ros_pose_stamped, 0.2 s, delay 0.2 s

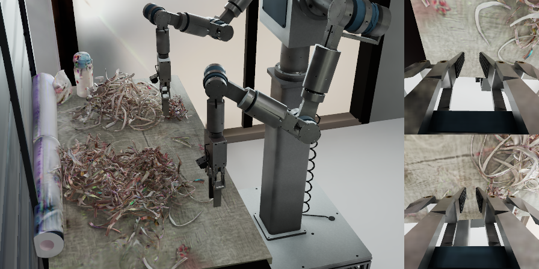R 438 -127 85, 0 0 -100, -9 -100 0, 21. L 416 450 94, 0 1 -100, 2 -100 -1, 33. Base. Camera 800 1713 1109, -23 -83 -52, -96 26 0
right_pose: {position: {x: 0.4381, y: -0.1268, z: 0.0851}, orientation: {x: -0.999, y: 0.045, z: 0.000, w: 0.002}}
right_gripper: {position: 0.0215}
left_pose: {position: {x: 0.4162, y: 0.4499, z: 0.0942}, orientation: {x: -1.000, y: -0.010, z: 0.001, w: 0.003}}
left_gripper: {position: 0.0334}
base: {forward: 0.0000, left: 0.0000, turn_left: 0.000}

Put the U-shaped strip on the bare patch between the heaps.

right_pose: {position: {x: 0.4380, y: -0.1268, z: 0.0850}, orientation: {x: -0.999, y: 0.045, z: 0.000, w: 0.002}}
right_gripper: {position: 0.0224}
left_pose: {position: {x: 0.4161, y: 0.4499, z: 0.0942}, orientation: {x: -1.000, y: -0.010, z: 0.001, w: 0.003}}
left_gripper: {position: 0.0327}
base: {forward: 0.0207, left: -0.0020, turn_left: 0.002}
